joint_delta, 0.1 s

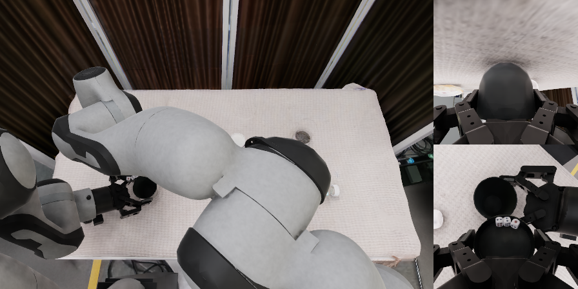R joints 50 37 -1 -91 16 112 138, 375 259 108, -34 -3 -94, -59 79 18, 79. L joints 8 18 21 -159 -86 111 -49, 328 222 45, 38 -81 -45, 91 42 0, 69. Camera 110 -4 879, 41 0 -91, 0 -100 1

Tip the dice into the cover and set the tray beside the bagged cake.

R492381525309534663375460 L497508497504498507504460
